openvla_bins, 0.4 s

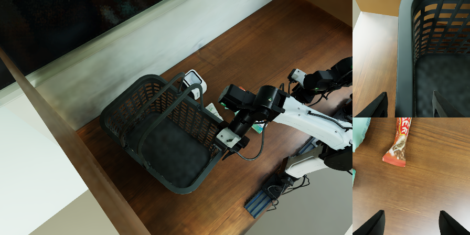R 498 -99 995, -35 14 93, 62 -70 34, 48. L 138 113 748, -49 77 41, -76 -61 24, 43. Camera 1011, -1 -45 -89

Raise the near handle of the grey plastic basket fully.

128 128 128 128 128 128 124 128 131 135 128 128 128 107
